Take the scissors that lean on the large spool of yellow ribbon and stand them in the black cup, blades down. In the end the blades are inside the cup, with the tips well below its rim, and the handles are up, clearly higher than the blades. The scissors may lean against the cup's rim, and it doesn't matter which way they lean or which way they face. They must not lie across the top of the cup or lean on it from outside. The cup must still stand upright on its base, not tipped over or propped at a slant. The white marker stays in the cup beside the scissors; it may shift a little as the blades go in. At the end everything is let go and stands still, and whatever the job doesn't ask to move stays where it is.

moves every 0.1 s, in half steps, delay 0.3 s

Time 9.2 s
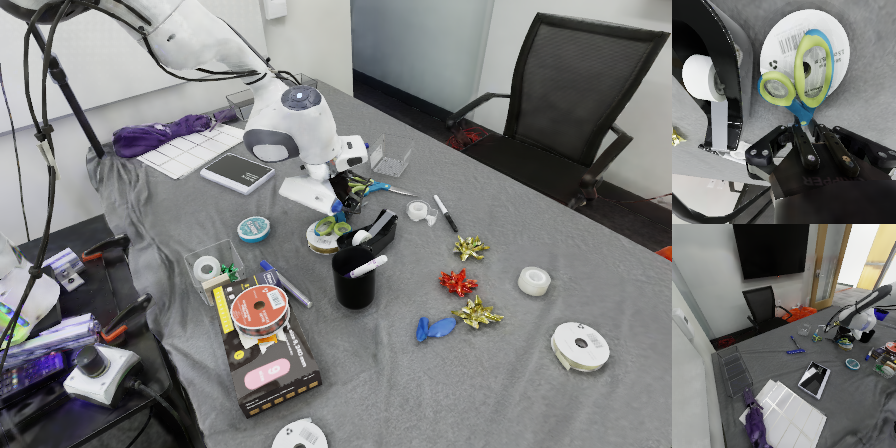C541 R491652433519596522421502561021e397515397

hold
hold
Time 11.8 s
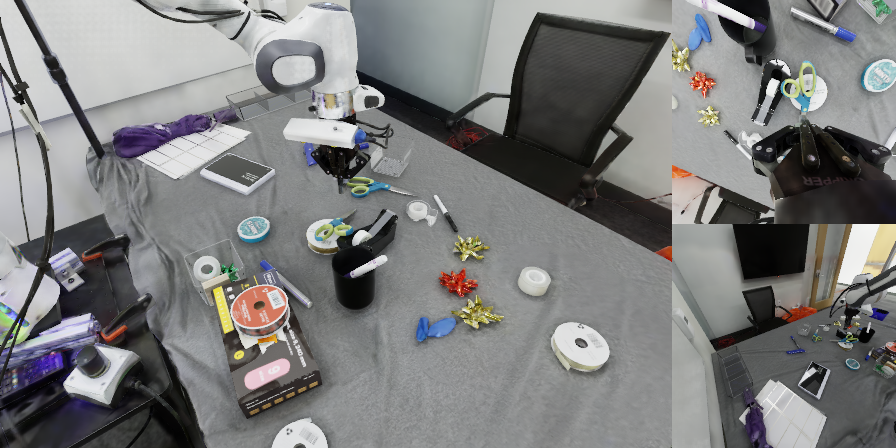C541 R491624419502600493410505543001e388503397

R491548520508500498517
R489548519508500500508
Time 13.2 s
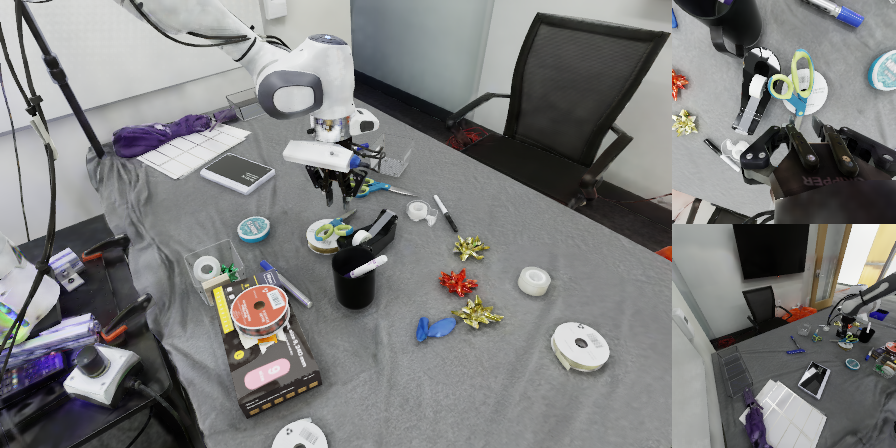C541 R488637422499600494410502544038e391508399

R503504510508498498500
R502504506506498498500
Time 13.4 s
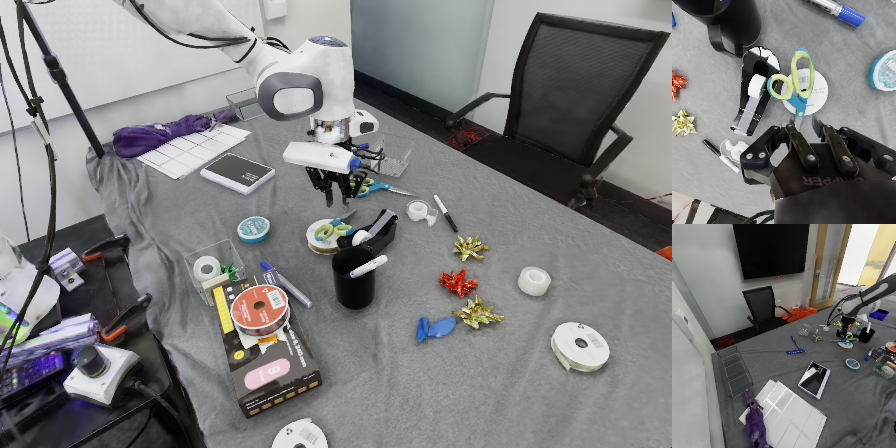C541 R487638422499600495410502544038e391509400

R500504504
hold
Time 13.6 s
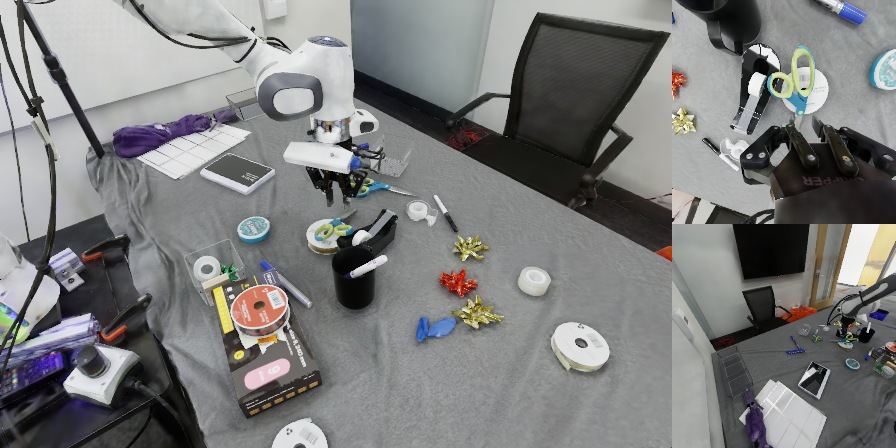C541 R488638423500600496410502544038e391509399

hold
hold
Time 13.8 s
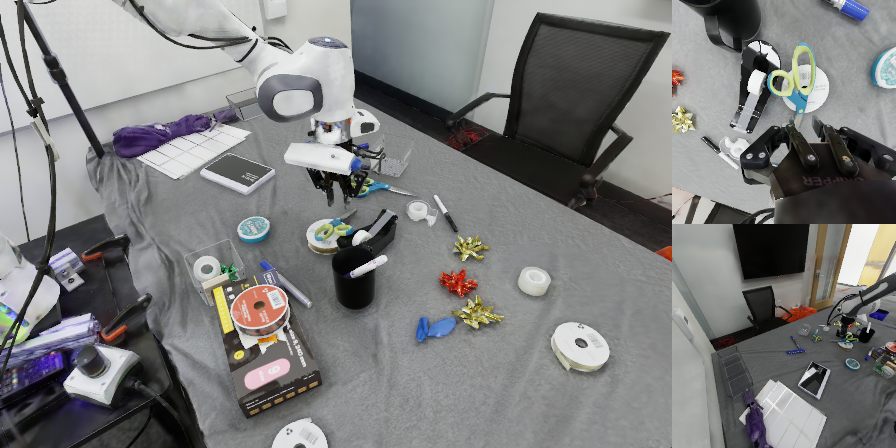C541 R488638424500600497410501543038e391509399

hold
hold
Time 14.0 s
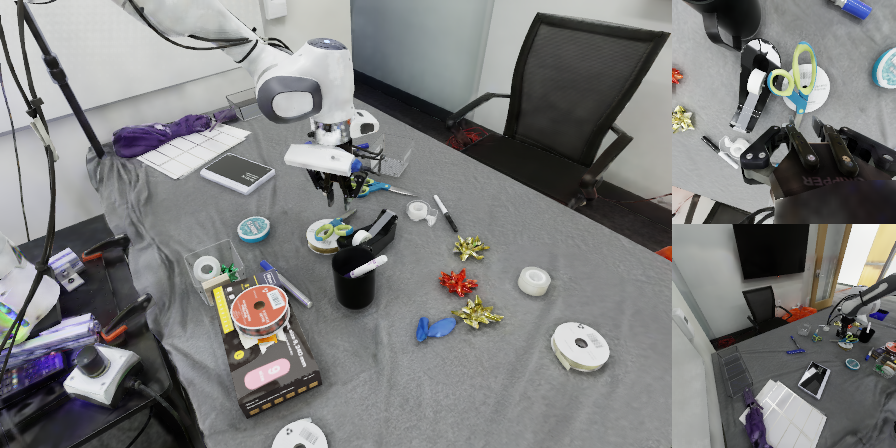C541 R488638424500600498410501543038e391509399

hold
R496516496
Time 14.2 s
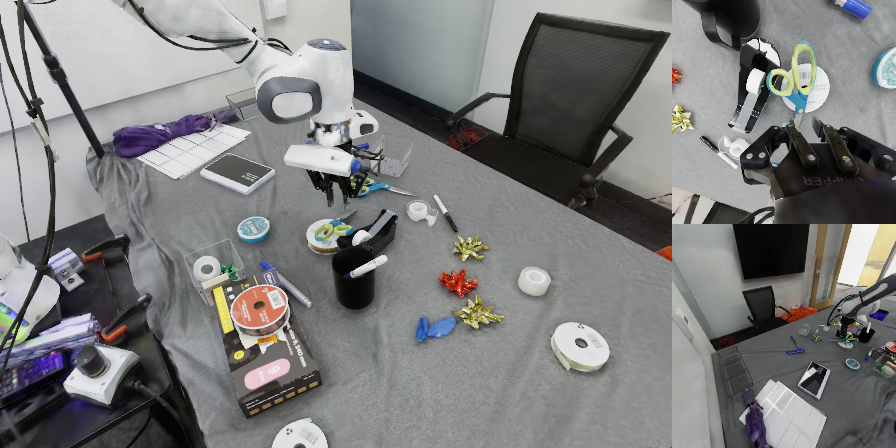C541 R488639424501600498410501543038e391509399

R494530492500500502500
R494532492
R498536492
R502534496
R502532498498500502500
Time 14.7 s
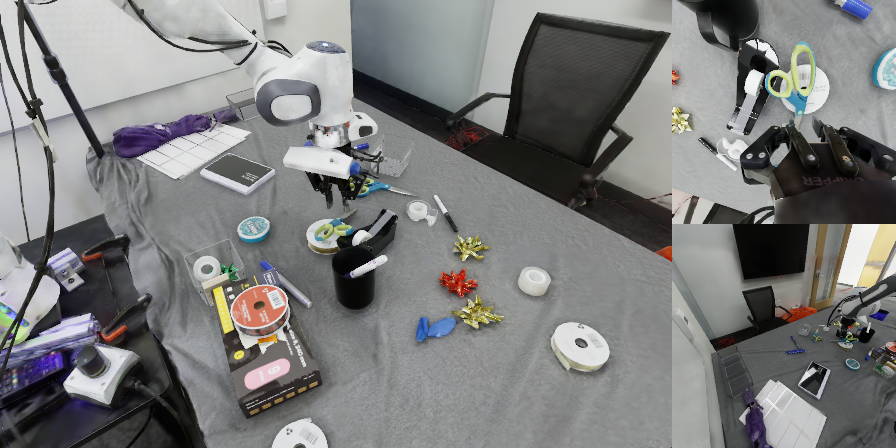C541 R487640423500600498410501543038e392509399

R504526500
R506524500
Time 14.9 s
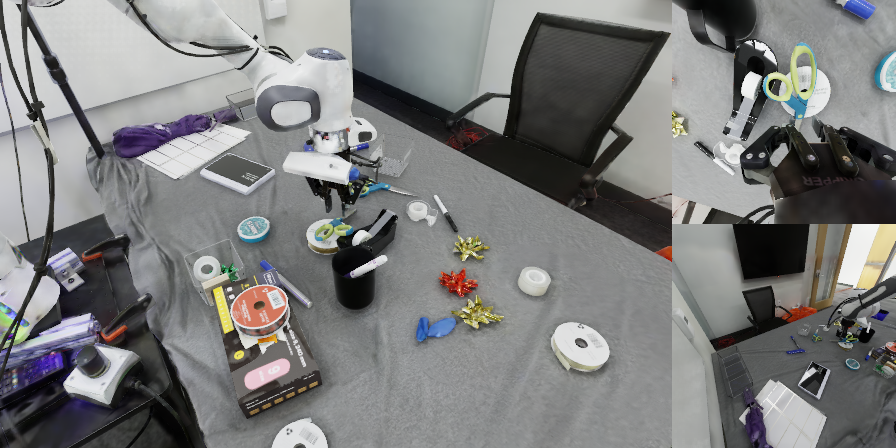C541 R487643422500600498410501543038e392510400

R510522503
R510520503
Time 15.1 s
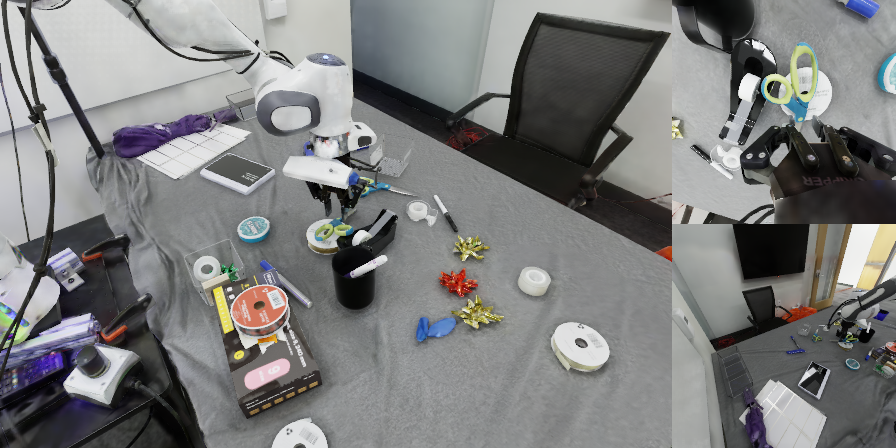C541 R486645422499600498410500543038e393511400

R512520503
R512518505
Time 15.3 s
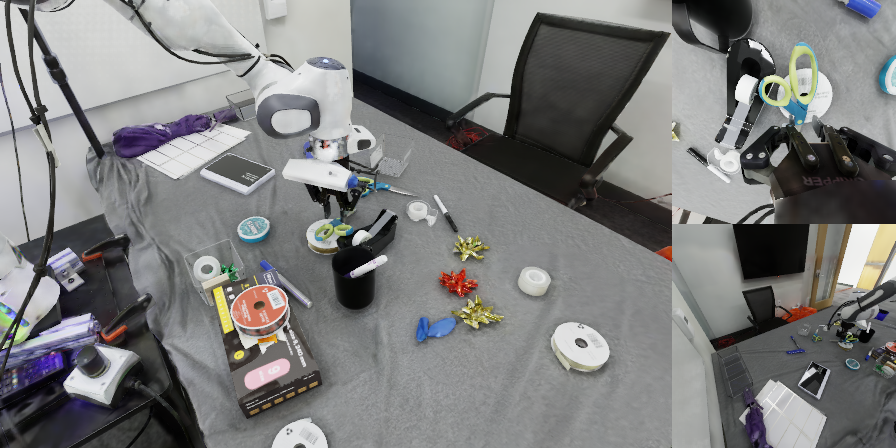C541 R486646422499600497410500543038e393512400

R512514505
R514510505
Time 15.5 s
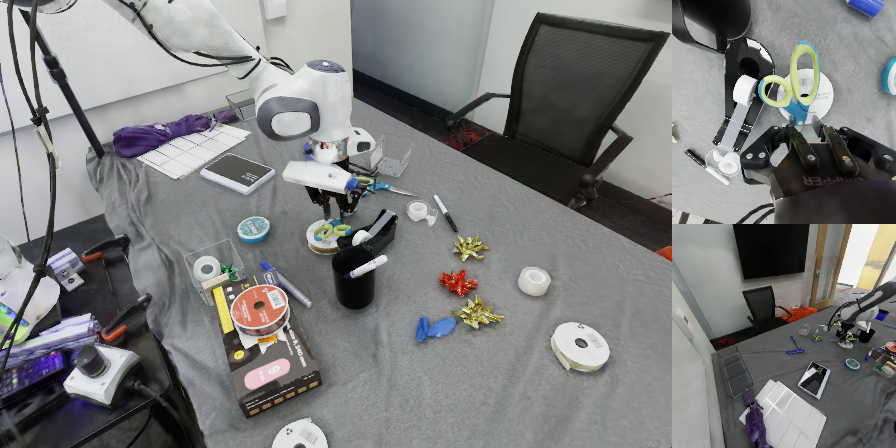C541 R485647422499600497410500543038e394512400

R514506505
R514504505
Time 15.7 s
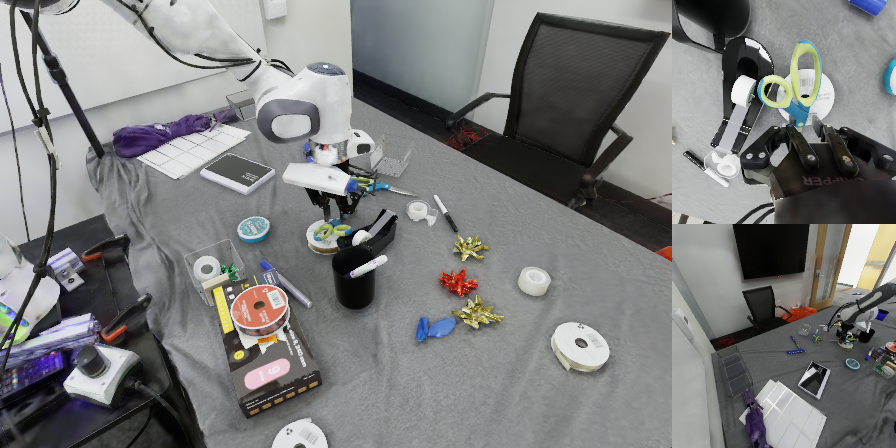C541 R485648422499600497410500543038e394513400

R512504505
R512504505
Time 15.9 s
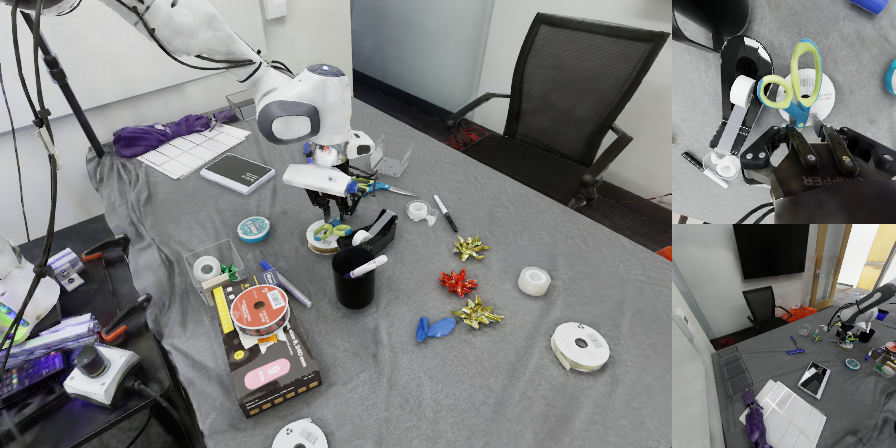C541 R485649422499600497410500543038e394513401

R510506505
R506504502
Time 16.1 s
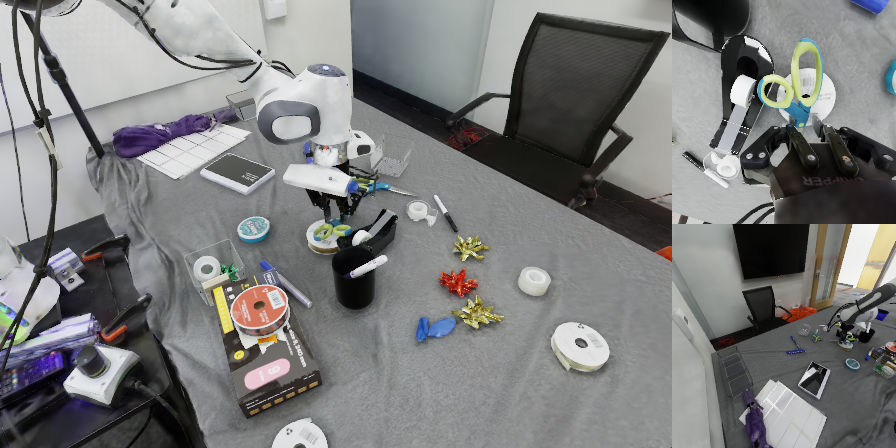C541 R486649422499600497410500543038e394513401

R502504500
hold
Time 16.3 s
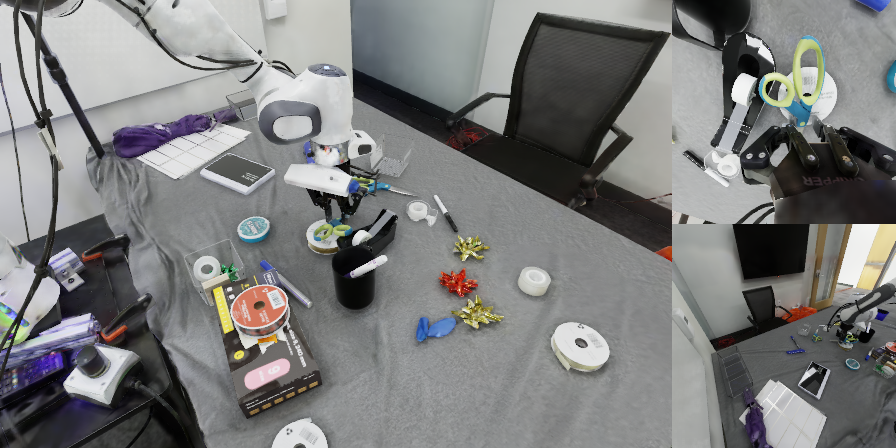C541 R486649422499600497410501543038e394514401

hold
R496496500
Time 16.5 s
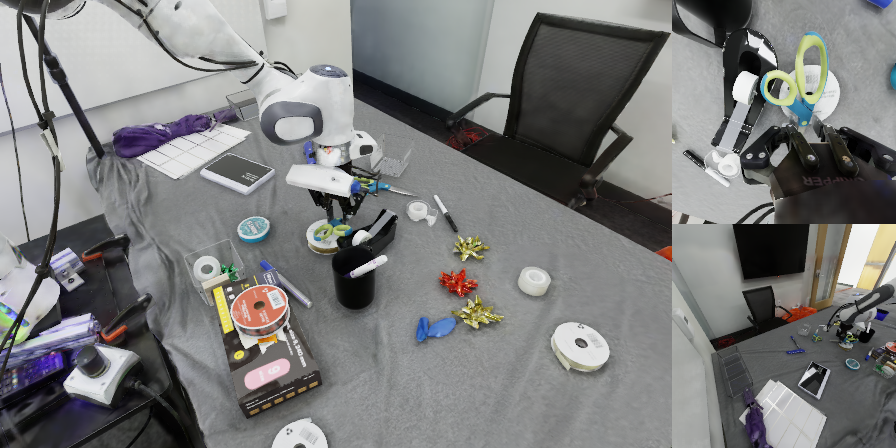C541 R487650422499600497410501543038e395515401

R496496500
R496496500
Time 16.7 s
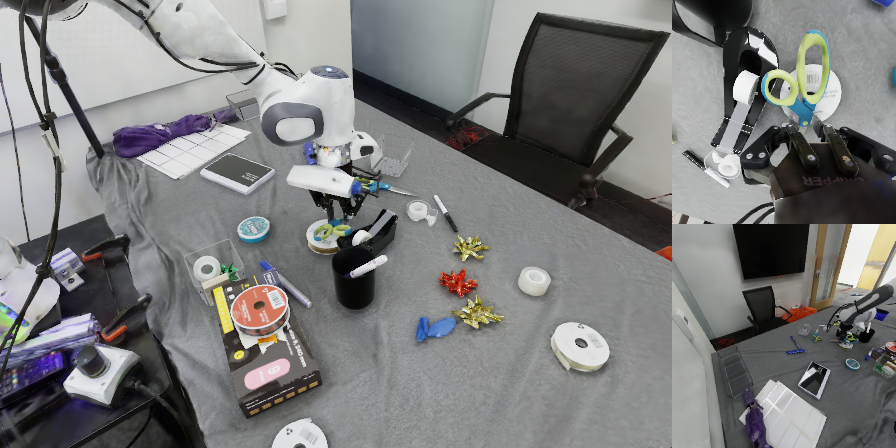C541 R487650422500600497410501543038e395515401

R496498500
R496498500
R498498500
hold
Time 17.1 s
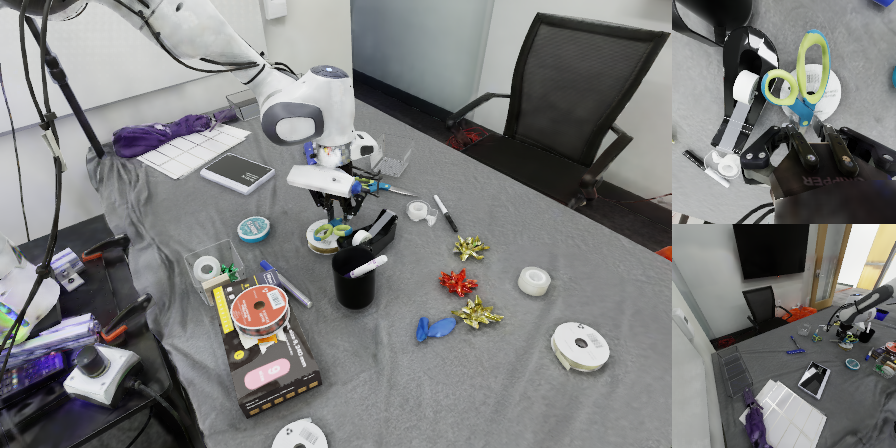C541 R487650422499600497410501543038e395515401

hold
R498498500500500500462
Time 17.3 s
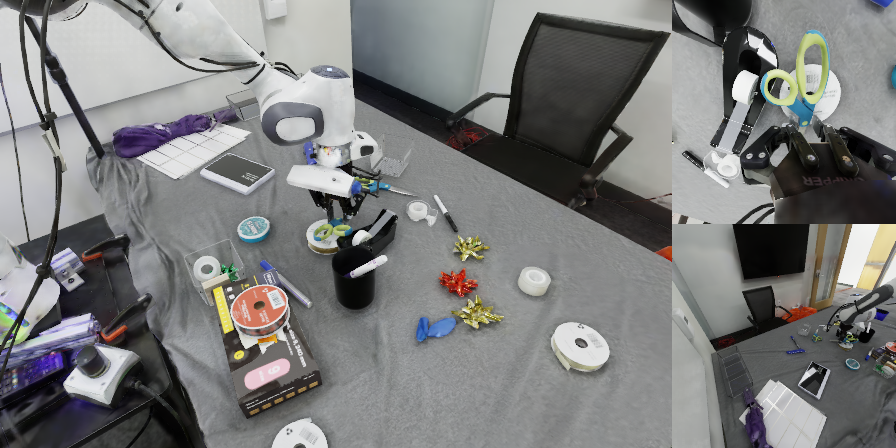C541 R487650422499600497410500543038e395515401

R498498500500500500462
R498498498500500500464
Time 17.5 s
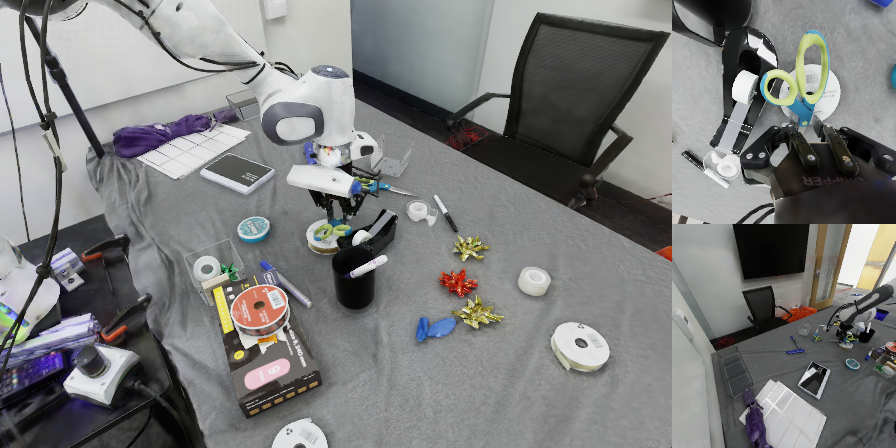C541 R487650422499600497410500543038e395515401

R498498498500500500474
R498498498500500500479
